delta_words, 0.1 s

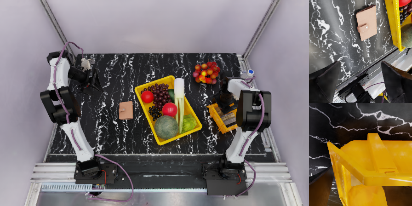R 353 945 511, 24 97 7, 40 -3 -92, 79. L -305 803 539, 58 81 9, 82 -57 -11, 72. Camera 963, -1 86 50, 100 1 0

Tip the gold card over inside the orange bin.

R right 8 up 3 near 27 tipnear 2 tipright 1 open 1 L right 0 tipaway 0 close 1
